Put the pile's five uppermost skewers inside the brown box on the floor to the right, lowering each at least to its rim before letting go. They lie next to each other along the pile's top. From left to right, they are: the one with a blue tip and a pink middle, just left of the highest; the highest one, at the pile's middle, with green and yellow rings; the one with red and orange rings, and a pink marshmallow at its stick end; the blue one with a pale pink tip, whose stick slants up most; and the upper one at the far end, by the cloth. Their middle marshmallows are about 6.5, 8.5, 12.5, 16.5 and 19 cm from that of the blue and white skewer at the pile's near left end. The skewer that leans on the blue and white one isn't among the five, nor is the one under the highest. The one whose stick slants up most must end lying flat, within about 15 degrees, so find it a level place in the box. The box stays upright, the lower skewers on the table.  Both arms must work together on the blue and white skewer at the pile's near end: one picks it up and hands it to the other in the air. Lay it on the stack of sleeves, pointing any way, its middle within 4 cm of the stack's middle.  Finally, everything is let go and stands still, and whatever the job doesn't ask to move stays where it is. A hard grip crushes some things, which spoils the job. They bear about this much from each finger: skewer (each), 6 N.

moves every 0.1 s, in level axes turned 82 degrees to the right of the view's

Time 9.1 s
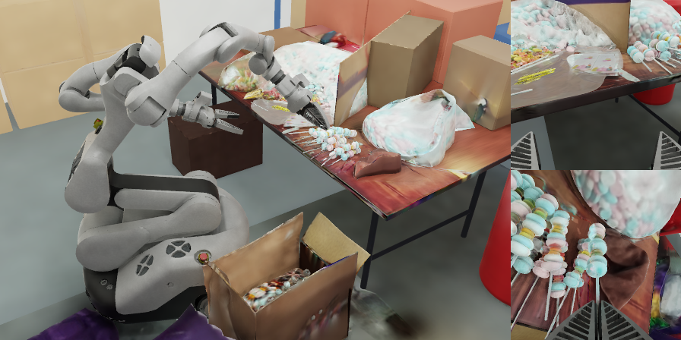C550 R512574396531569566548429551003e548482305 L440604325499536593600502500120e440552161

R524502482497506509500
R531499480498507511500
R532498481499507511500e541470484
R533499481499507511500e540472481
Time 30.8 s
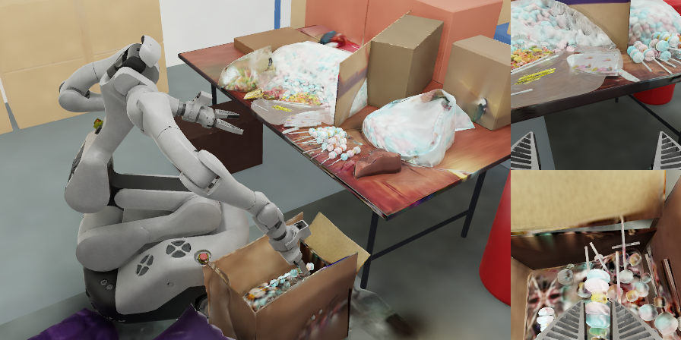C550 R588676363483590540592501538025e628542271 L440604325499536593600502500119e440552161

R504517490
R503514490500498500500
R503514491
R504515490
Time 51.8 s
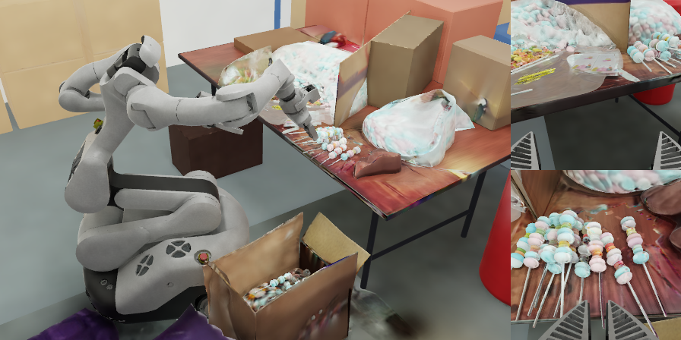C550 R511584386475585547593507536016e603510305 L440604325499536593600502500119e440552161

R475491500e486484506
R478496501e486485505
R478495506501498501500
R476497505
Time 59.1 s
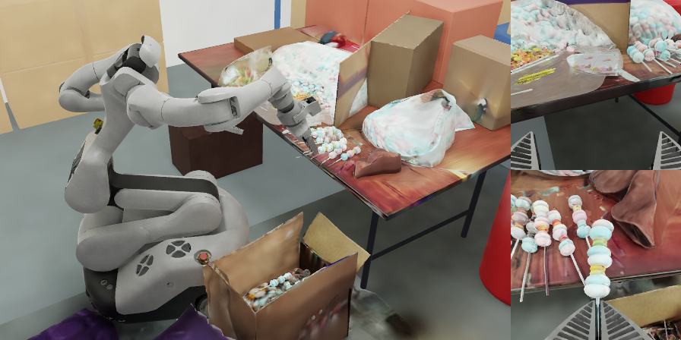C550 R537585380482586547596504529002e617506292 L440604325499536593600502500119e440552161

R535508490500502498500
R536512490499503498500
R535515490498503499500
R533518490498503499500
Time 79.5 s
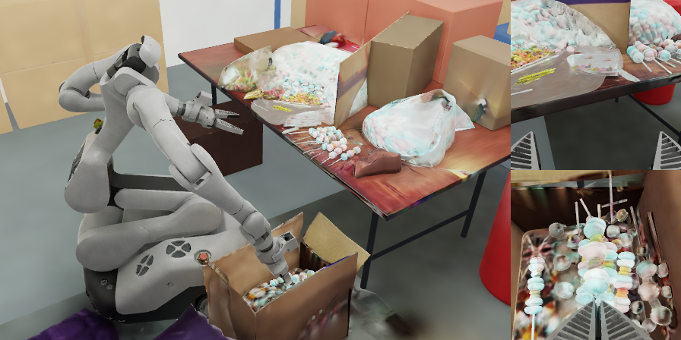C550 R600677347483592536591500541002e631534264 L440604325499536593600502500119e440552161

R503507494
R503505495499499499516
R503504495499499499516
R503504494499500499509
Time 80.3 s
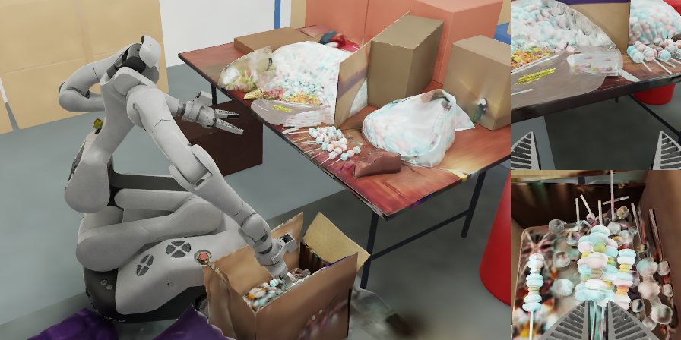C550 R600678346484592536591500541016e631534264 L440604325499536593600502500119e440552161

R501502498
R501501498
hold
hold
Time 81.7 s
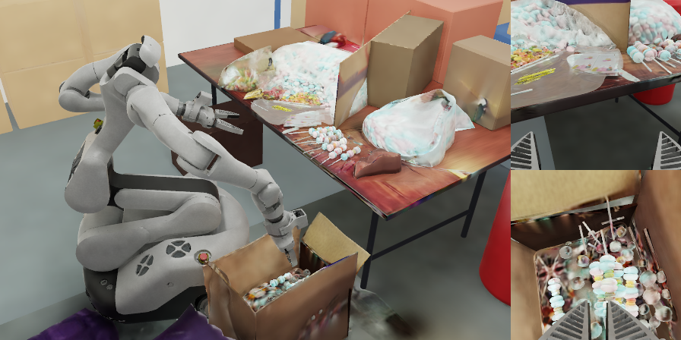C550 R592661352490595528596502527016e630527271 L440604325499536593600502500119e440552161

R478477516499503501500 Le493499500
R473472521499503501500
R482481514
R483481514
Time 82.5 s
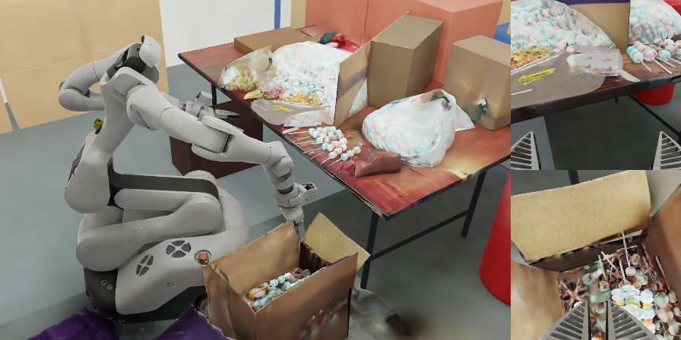C550 R577645362492596527598502521016e625520283 L440604325500536593600501500110e438552162

R478474513502501502500 L499494509500503495460
R474468517503501502500 L500492513500504494460
R482477511 L501494510500503496464
R482477510503500501500 L501493510500503496472
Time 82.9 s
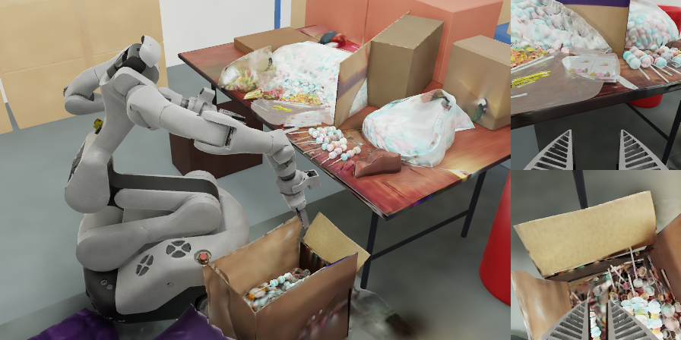C550 R570636366492595530598503520016e624517284 L439602328506536593600494495040e437557164

R478472511504500502500e499498501 L501492511500504494494e489515510
R474466514505500502500e499497502 L501491513500505494500e487518513
R484479507 L503494509500504496500
R483479506502499502500 L502495509500503496500
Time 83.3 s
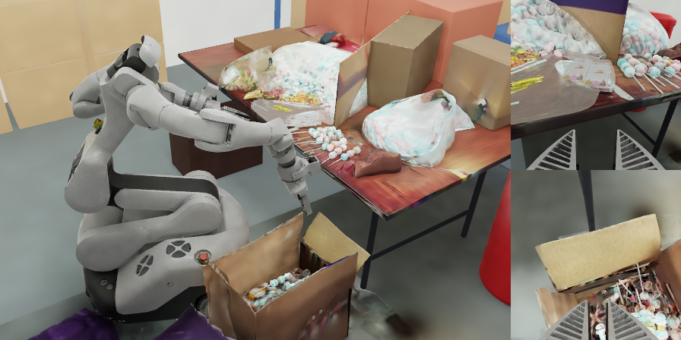C550 R564626370490594534598503520016e623516285 L439599332513535593599487490038e433562168

R479472509504499502500 L501494511500504494500
R476466511505499502500 L501493513500505494500
R483475508504500502500 L501495510500503496500e486512512
R481476508504500502500e499498501 L502495510500503496500e485510513
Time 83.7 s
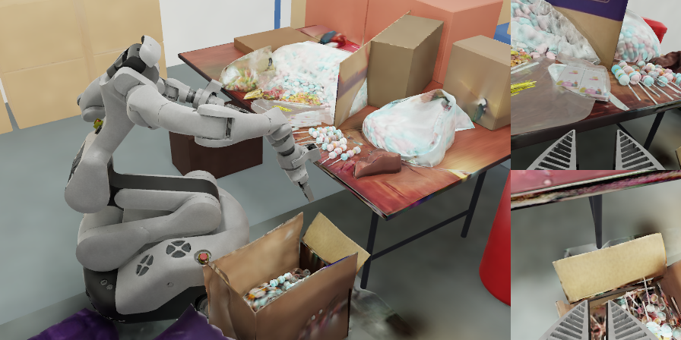C550 R557616373489591539598503521016e623513286 L439597336520534592597480486038e429568173

R476472508505500502500 L501495510499504495500
R473472507505500503500 L500494512499505494500
R481481505503500502500 L501495509500503496500
R478479507503500502500 L501494510500503496500
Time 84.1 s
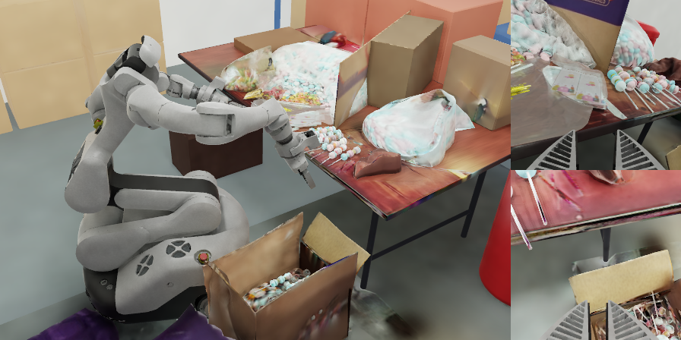C550 R549608375487589543598504521016e622511287 L438594339527533591595473482038e424573179

R472476506503501502500 L502493512500504494500
R469474506504501503500 L500493513500505495500
R468477506504501503500 L501492516499505494500e478512527
R466478505504501502500 L500490519498506493500
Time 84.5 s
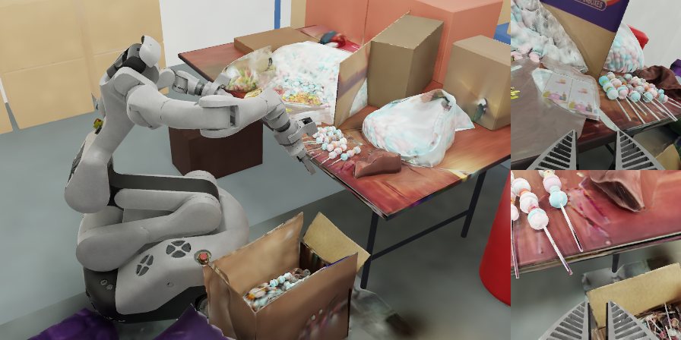C550 R539600378485587548598506520016e618508291 L438591345535531588590464476038e418578188

R464480503503501502500 L498490521498505494500
R463483502502501503500 L498489522498505495500
R462485501502502503500 L499489521498504496500
R462488499502502502500e478484516 L498489522498504497500
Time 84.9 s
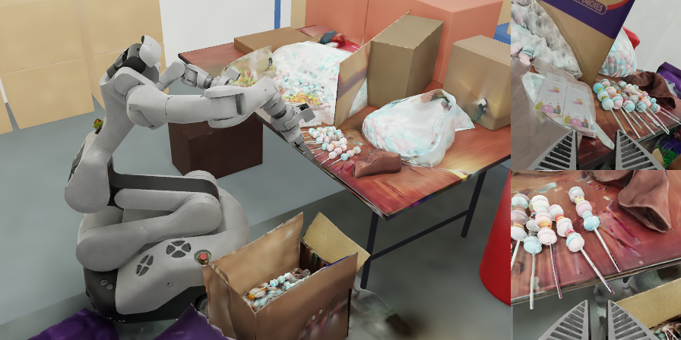C550 R525593379484584551598508517016e612504297 L438588352543531585586456472038e409581201

R461491498501502502500e475482517 L499490522497503498500e470491530
R461490500502502502500 L498491522497503499500e466483527
R461491500502502503500 L497493521497502500500
R461494498501503503500 L497492522496502501500
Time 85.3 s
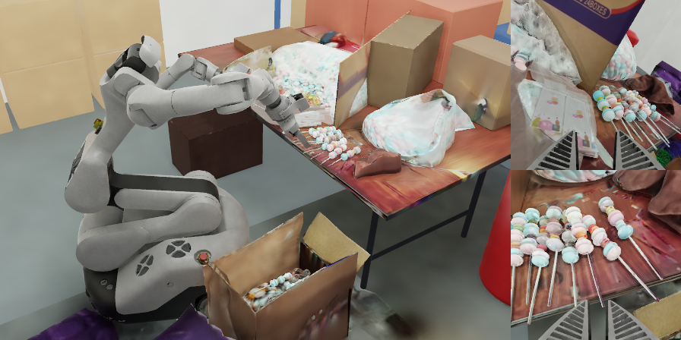C550 R513590379483583554598510515016e604500302 L437585360546533583584453472038e400578211

R461497497500503502500e469489516 L499492522495502502500e471477530
R460497497500503502500e466488515 L498492522496501503500e468468526
R461495498501503502500 L496493523496500504500
R460494498501503503500 L497494522495500504500
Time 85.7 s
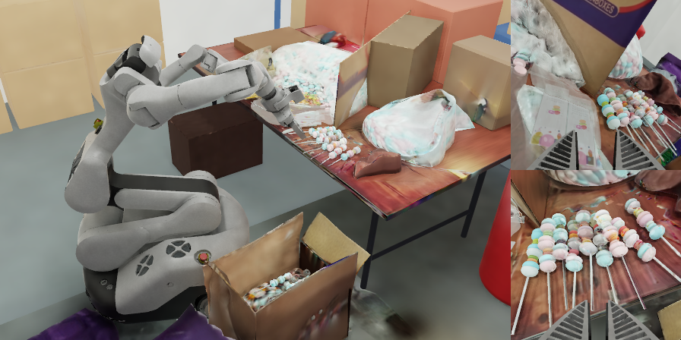C550 R496588378484582555599513510016e590497309 L436583369546540579585453475038e388568224

R461497497500503503500 L497492523495500504500e477465529
R461498496500503503500 L497492522495501505500e478459527
R461499496500503503500 L495492523496500505500
R461500496500503502500 L495491523496500504500
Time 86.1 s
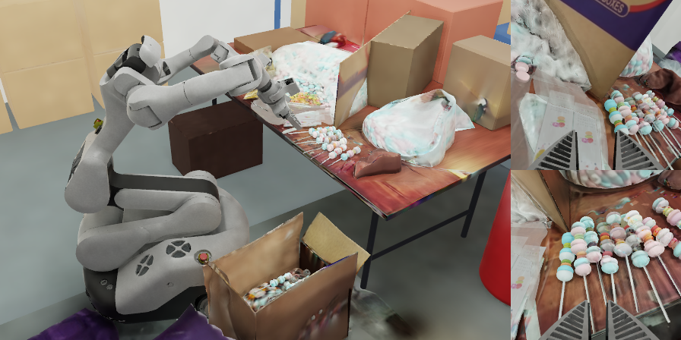C550 R484587377483581556598516507016e580498313 L436581376545548576586455477038e382556234

R475500497 L496492515498500503500e492473517
R478503499499501502500 L496492507e495483505
R477505501499502502500 L500497501
R476506501500502502500
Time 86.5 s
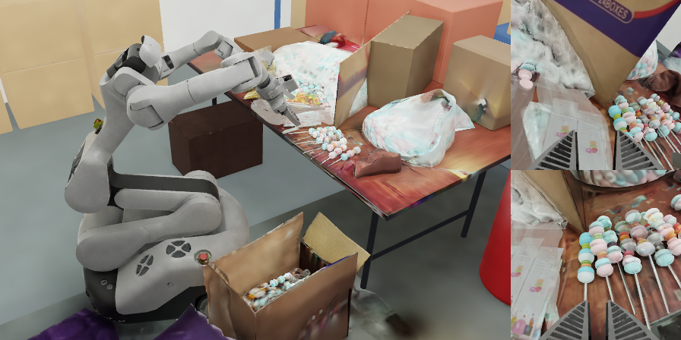C550 R473588378483580557598517504016e570500315 L435579380543550575588457479038e380549238

R485504499
R492506502
R494508505
R494509505
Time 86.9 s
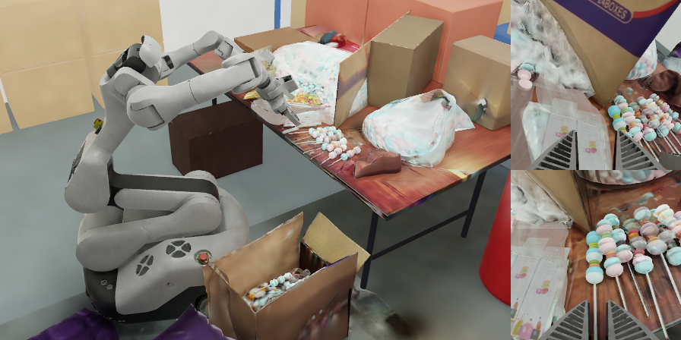C550 R471589379483580557598518504016e567502316 L435579380543550575588457478038e380549238

R496509504
R497508504
R497507503
R497506503
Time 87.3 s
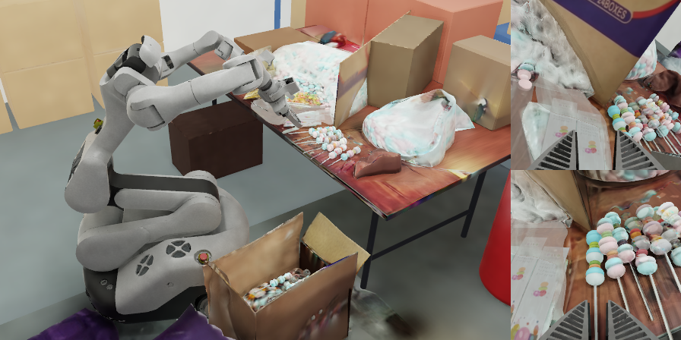C550 R470592381483580557598518504016e565504316 L435579380543550575588457478038e379549238

R497506502 Le499494498
R497506503 Le499494498
R498505502
R498503501
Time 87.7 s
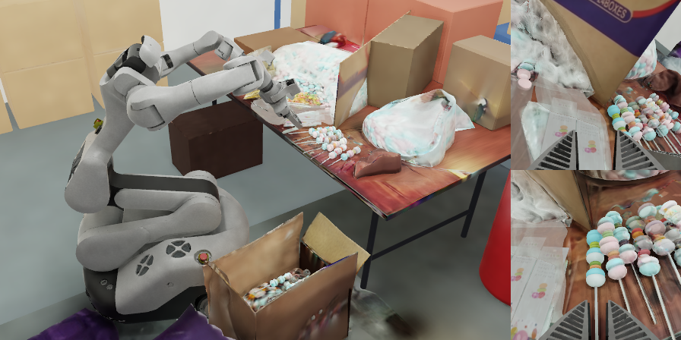C550 R469594382483580557598518504016e565505316 L435579380543550575588457478038e379548238

R498502500
R498501499
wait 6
R498510507
R495520515
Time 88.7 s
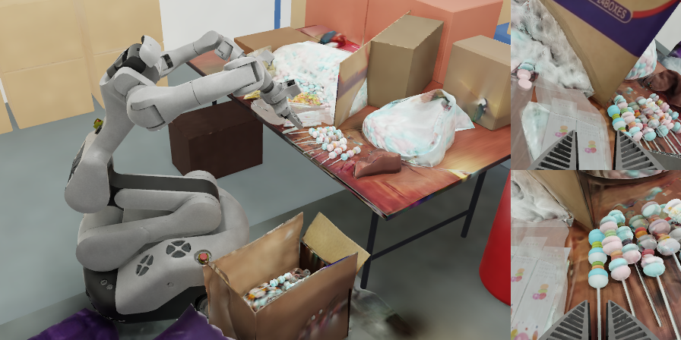C550 R468596383483580557598519504016e564507317 L435579380543550575588457478038e379548238

R497521514
R497516509
R498510506
R499508504
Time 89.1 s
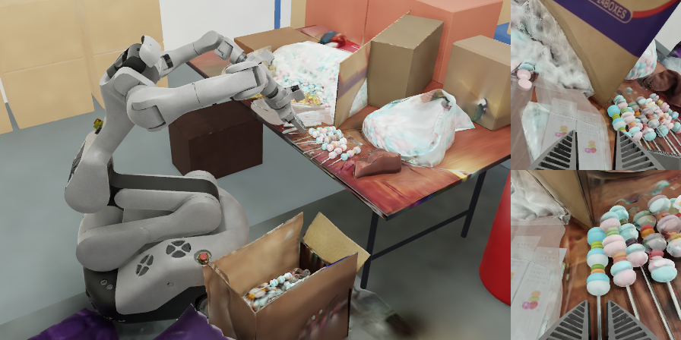C550 R467601387483580557598519504016e561511317 L435579380543550575588457478038e379548238

R500506503
R501505503
R501503502500500500489
R501502501500500500489
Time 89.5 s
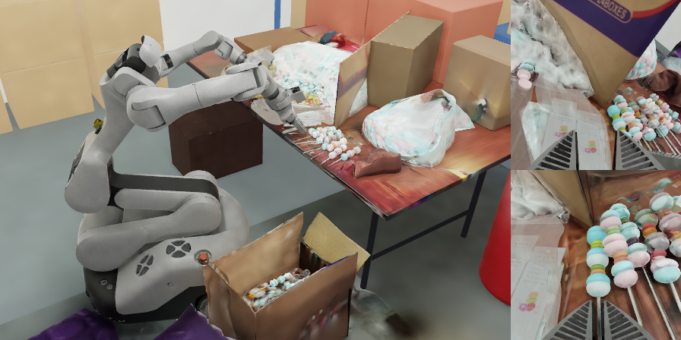C550 R466603388483580557598519504005e561512317 L435579380543550575588457478038e379548238

hold
R501500501500500500505
R501500501500500500505
hold
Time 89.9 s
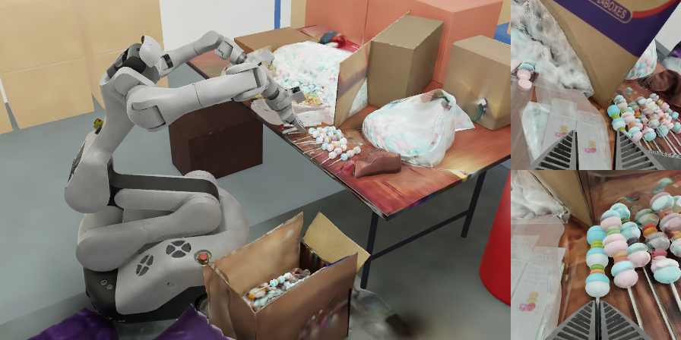C550 R466603388482580557598519504002e561512317 L435579380543550575588457478038e379547238

hold
hold
R499498494 L506500502497498498500
R496496488 L511500505494496497500
R495486485500499502500 L511498507494495498500
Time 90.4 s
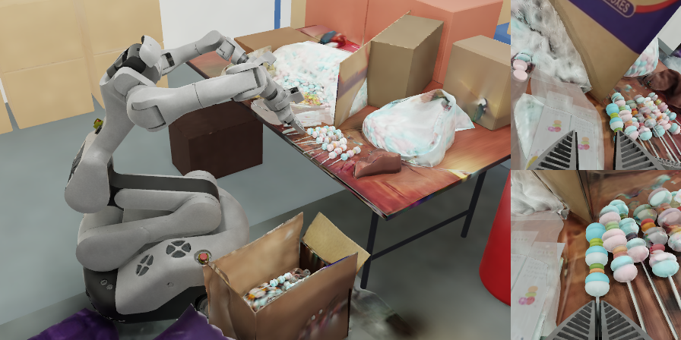C550 R466603385482580557598519504002e562512317 L438580380543553573586452484038e379544240

R493476486499499505500 L511495508494495498500
R493471489499499509500e522495499 L513496508494495498500
R492472491500498511500e527499499 L511495509494495498500
R496484495500499507500 L506494506497497499500e501502512
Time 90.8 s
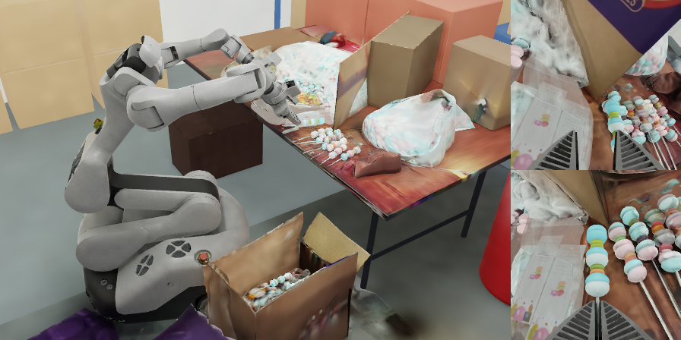C550 R464594381473578556596529506002e569510317 L443580383540558571585448494038e378537246

R495487495499499510500 L505494506498497499500e502508513
R490484493499498513500 L512495505496497497500
R494488495499498510500 L509494505497497499500
R493490497499498510500 L506492506498497500500e501498512
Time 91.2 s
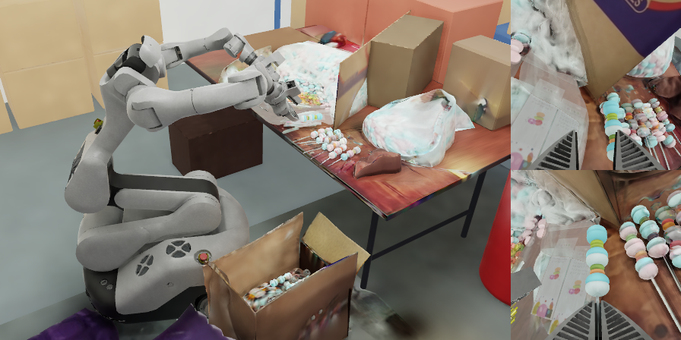C550 R462590379461575554591542508002e577512316 L446580384539561569584446501038e379537251

R491490496499498512500e522519497 L509496505497497498500e502501514
R493491496499498511500e522522496 L510494506497497498500
R498497497499499506500 L505493504
R497497497499499505500 L503492504499499500500
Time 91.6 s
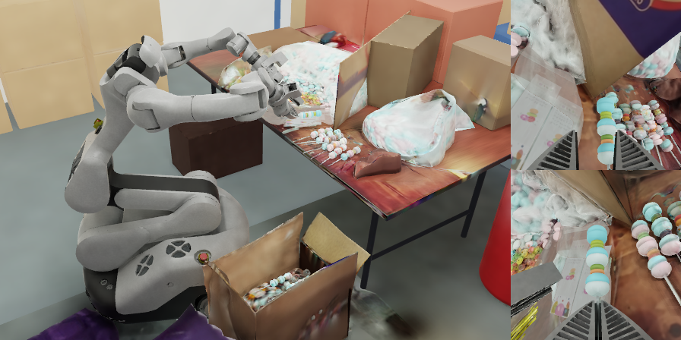C550 R460587379452570552585552509002e584518315 L449579385538563567583444506038e379536255

R494494496500499506500 L504497503498499499500
R494493497500499507500 L504496504498498499500
R494493498500499507500e511517496 L504496504499498499500
R495493498499499507500e511519496 L505496504499498499500
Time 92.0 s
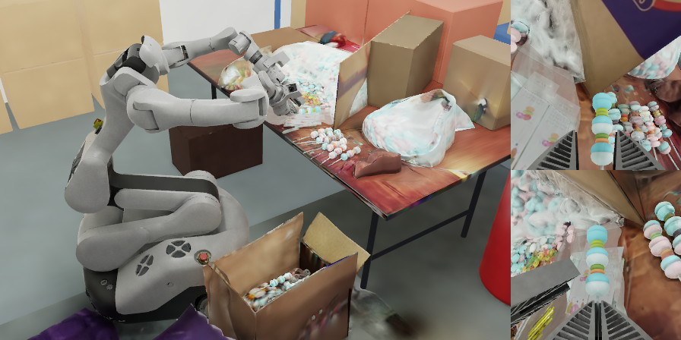C550 R458585378445565552580559511002e588521314 L451579386537565566581443510038e379536257

R497499496498499505500 L505498502
R498498497 L503497501e500493503
R497496498 L502498500e499492501
R497496498
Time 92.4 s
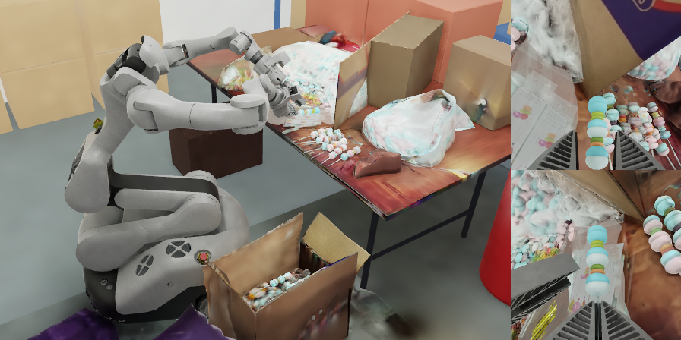C550 R458586378443565551578561510002e589524313 L451579387537565566581443511038e380535258

R497496498
R497496498
R497496499
R498498499
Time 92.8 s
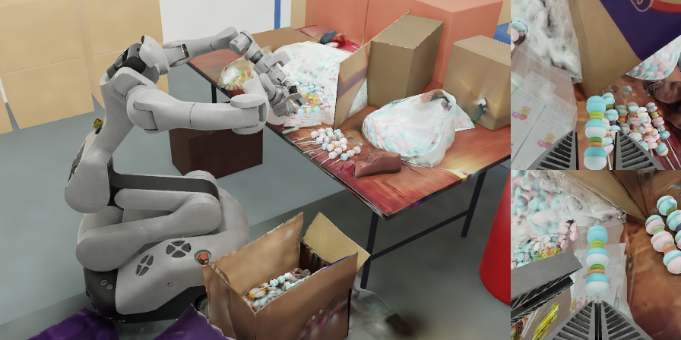C550 R458585378442564551578562511002e589524313 L452578387537565566581443511038e380535258

hold
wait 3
L503506506
L505511511499501500500
L505509513
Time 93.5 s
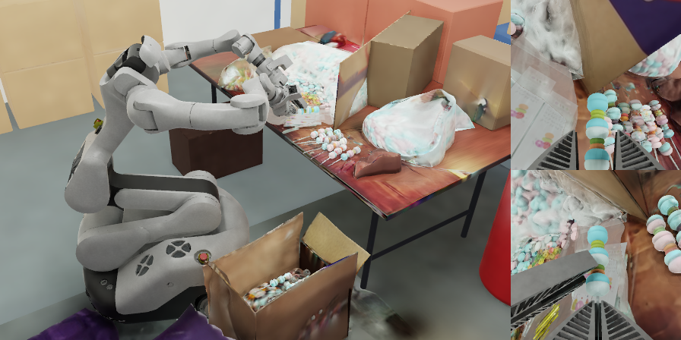C550 R457585377442564551578562511002e589524313 L453582389538566565581443511038e380536261

L503504512
L502502506e501497504
L501503505e500495502
L500502506
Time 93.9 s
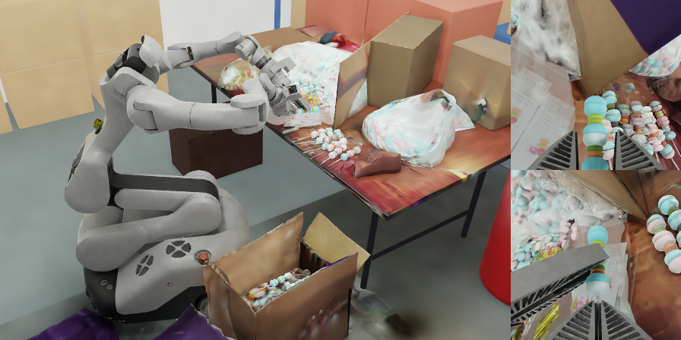C550 R457585377442564551578562511002e589524313 L455584391538566565581443511038e381536264

L500502507
L500501505
L500501504
L500503504
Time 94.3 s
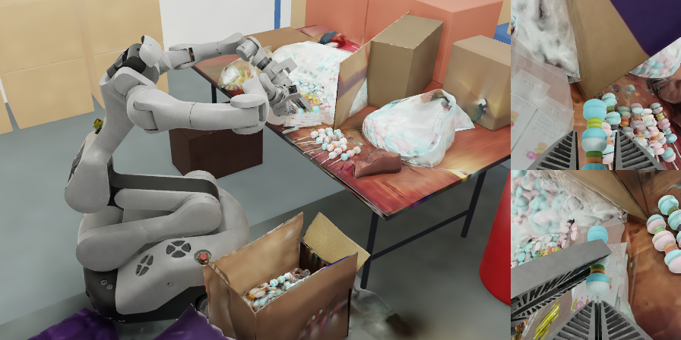C550 R457585377442564551578562511002e589524313 L455585392538566565581443510038e381537265

L501504505
L501503505e500496503
L500501504e499494501
L497497504501500500487
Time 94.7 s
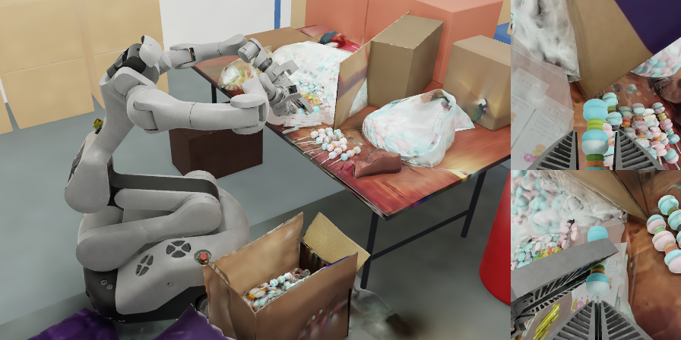C550 R457585377442564551578562511002e589524313 L456586394538566565581443510035e382537266

L498498502501500500487
L498501500500500500494
hold
hold
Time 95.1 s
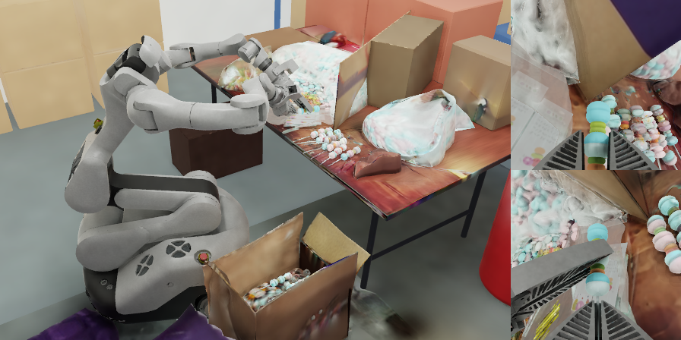C550 R457585377442564551578562511003e589524313 L456586394538565565581442510025e382536266

hold
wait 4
R500500500500500500524
R500500500500500500524
R500500500500500500514
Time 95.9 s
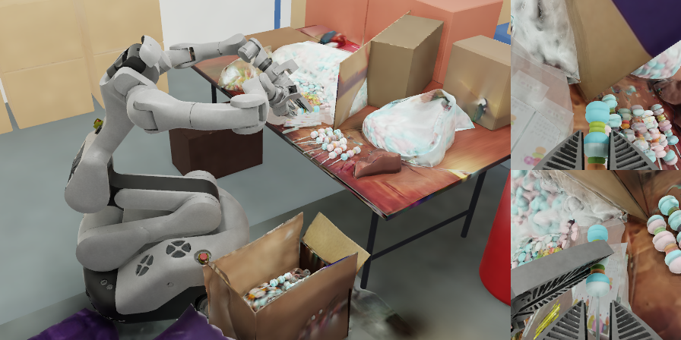C550 R457585377442564551578562511024e589524313 L456586394538565565581442510026e382536266

hold
hold
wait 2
R509491492
R518482484
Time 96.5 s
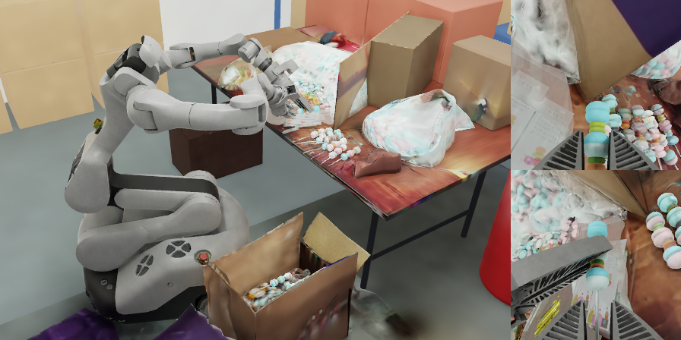C550 R459583375442564550578562511025e592524312 L456586394538565565581442510026e382536266

R520479487
R522482487e522498489 L492502504500503508500
R524483484e524500487 L483504507500506515500
R527487481 L480499511501508518500
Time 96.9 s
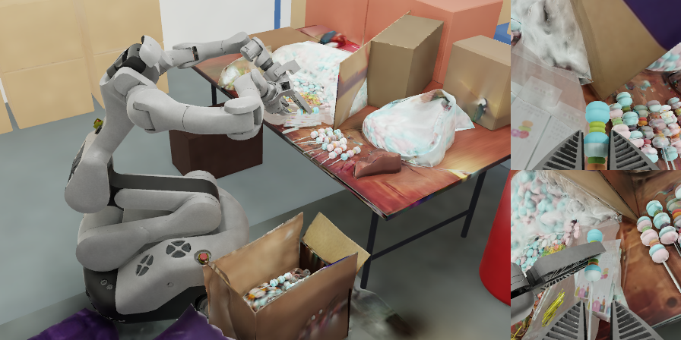C550 R467576368442564550578562511025e600522308 L451589395532571563589454506026e383535270

R527488481 L481496512501508518500
R517489490 L482498512501509518500e507482522
R507495498 L482498512502509518500e507479520
R502498500 L481498513502508518500
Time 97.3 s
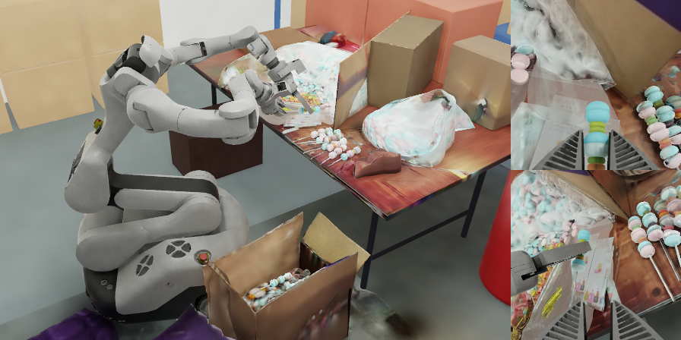C550 R472574364442564551578562511025e606521304 L443592398520578559598479495026e385530278

L485501511502507517500
L493503506501505511500
L498505503500503506500e502488505
L499509502500502504500e500487503
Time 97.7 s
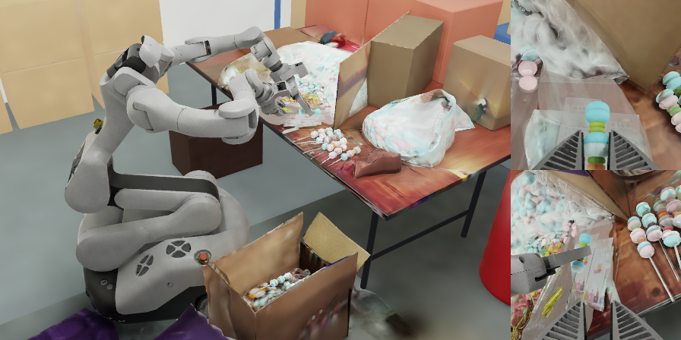C550 R472573364442564551578562511025e606521304 L440597399512581558599493489026e388528282

L498501505502501503500
L499501505502501503500
L501505502
L503505501500501501500
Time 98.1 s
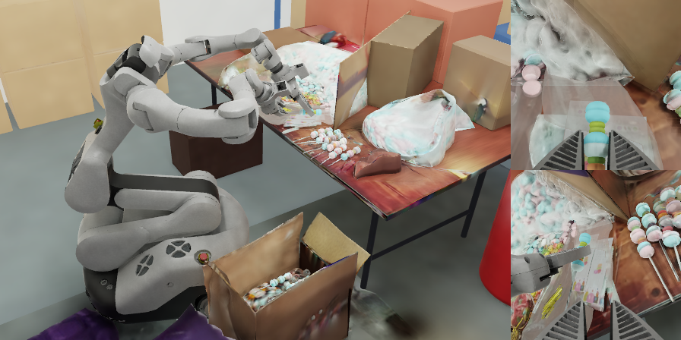C550 R473573364442564551578562511025e606521304 L439598401510580559599497487026e388527283

L502505500500501502500e500493502
L502506500e500492502
L500497505502500501500
L500498504
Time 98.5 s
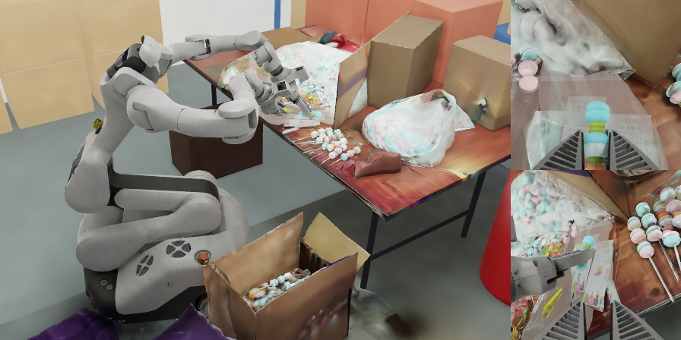C550 R473573364442564551578562511025e606521304 L439600400509581558599499486026e388525283

Re500495500 L501499502
Re500495500 L502499501
hold
hold
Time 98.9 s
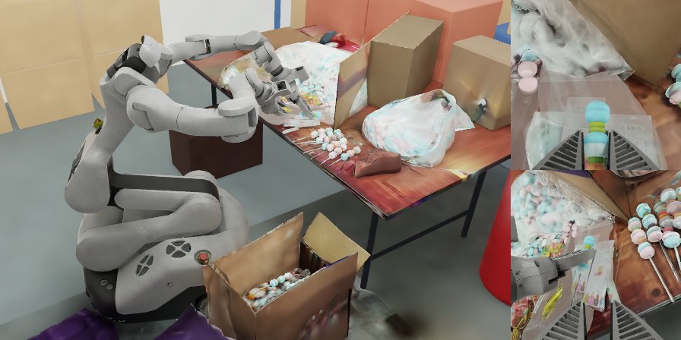C550 R473573364442564551578562511025e606520304 L439600400509581559599499486026e388525283

hold
hold
hold
hold
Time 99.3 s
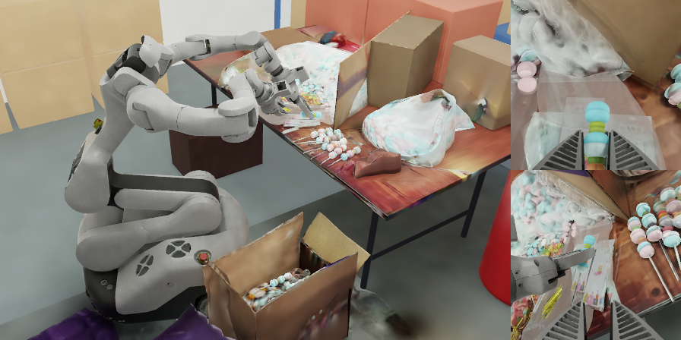C550 R472573364442564551578562511025e606520304 L439600401509580559599499486026e388525283

hold
L499500500500500501517
L499500500500500501517
L501499500500501500510
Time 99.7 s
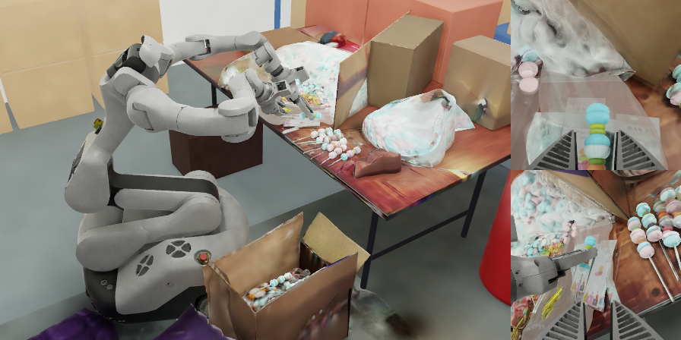C550 R473573364442564551578562511025e606519304 L439600401508580559599500487040e388525283

hold
hold
hold
hold
L499489497
